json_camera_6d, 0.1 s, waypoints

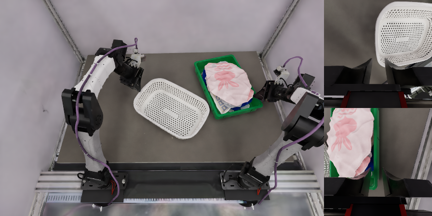R 495 -68 924, -35 -32 88, 93 -4 35, 35. L -128 -103 892, 45 25 86, 78 36 -51, 40. Camera 860, -4 -49 -87
{"right": {"position": [0.495, -0.068, 0.924], "rotation": [0.077, -0.948, -0.308, 0.935, -0.039, 0.354], "gripper": 0.035}, "left": {"position": [-0.128, -0.103, 0.892], "rotation": [0.435, -0.900, 0.036, 0.781, 0.356, -0.513], "gripper": 0.040}}

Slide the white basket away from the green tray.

{"right": {"position": [0.489, -0.056, 0.948], "rotation": [0.060, -0.950, -0.306, 0.941, -0.049, 0.336], "gripper": 0.036}, "left": {"position": [-0.128, -0.102, 0.892], "rotation": [0.442, -0.897, 0.030, 0.778, 0.366, -0.511], "gripper": 0.040}}
